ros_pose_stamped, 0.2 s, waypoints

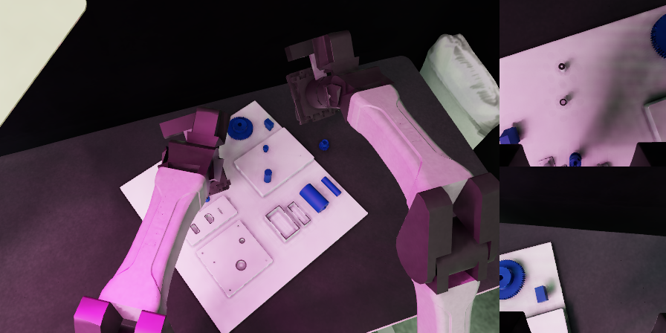R 562 -261 94, 63 5 -78, 8 -100 0, 36. L 474 -11 48, 45 0 -89, 3 -100 2, 28. Camera 144 8 757, 45 -15 -88, -31 -95 0
right_pose: {position: {x: 0.5616, y: -0.2610, z: 0.0937}, orientation: {x: -0.942, y: -0.036, z: -0.334, w: 0.011}}
right_gripper: {position: 0.0361}
left_pose: {position: {x: 0.4738, y: -0.0111, z: 0.0484}, orientation: {x: 0.973, y: 0.018, z: 0.230, w: 0.007}}
left_gripper: {position: 0.0280}

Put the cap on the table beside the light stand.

right_pose: {position: {x: 0.5831, y: -0.2124, z: 0.0789}, orientation: {x: -0.927, y: -0.138, z: -0.346, w: 0.051}}
right_gripper: {position: 0.0356}
left_pose: {position: {x: 0.4718, y: -0.0051, z: 0.0267}, orientation: {x: 0.978, y: 0.019, z: 0.208, w: -0.003}}
left_gripper: {position: 0.0276}
